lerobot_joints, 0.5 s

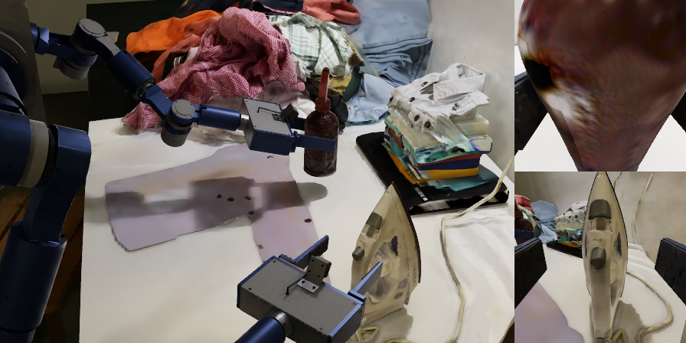R joints -115 86 133 -108 110 64 -85, 447 -398 177, 90 43 0, 43 -90 -6, 86. L joints 23 89 20 -59 18 45 -115, 668 32 129, 92 -29 -27, -30 -95 0, 70. Camera -62 -1105 842, 39 77 -51, 89 -45 0
{"right_j1.pos": -115.5, "right_j2.pos": 85.6, "right_j3.pos": 132.6, "right_j4.pos": -108.2, "right_j5.pos": 109.6, "right_j6.pos": 63.8, "right_j7.pos": -85.0, "right_grip.pos": 99, "left_j1.pos": 23.3, "left_j2.pos": 88.6, "left_j3.pos": 20.1, "left_j4.pos": -58.6, "left_j5.pos": 17.6, "left_j6.pos": 45.3, "left_j7.pos": -115.1, "left_grip.pos": 82}

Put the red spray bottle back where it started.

{"right_j1.pos": -115.5, "right_j2.pos": 85.6, "right_j3.pos": 132.6, "right_j4.pos": -108.2, "right_j5.pos": 109.6, "right_j6.pos": 63.8, "right_j7.pos": -85.0, "right_grip.pos": 100, "left_j1.pos": 21.4, "left_j2.pos": 84.6, "left_j3.pos": 17.8, "left_j4.pos": -67.7, "left_j5.pos": 15.2, "left_j6.pos": 49.9, "left_j7.pos": -110.4, "left_grip.pos": 69}
